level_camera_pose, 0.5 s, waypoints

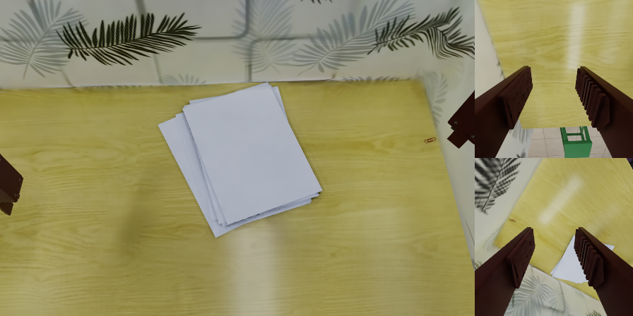R 341 589 351, -6 100 -1, -75 -5 -66, 37. L -425 754 293, 1 100 -1, 100 -1 -3, 40. Camera 893, 0 89 46, 100 0 0
R585647338494600499425495434037 L394688323501600499600499497040

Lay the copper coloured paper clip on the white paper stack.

R586654342497600500413498451035 L401691325502600499597498474037
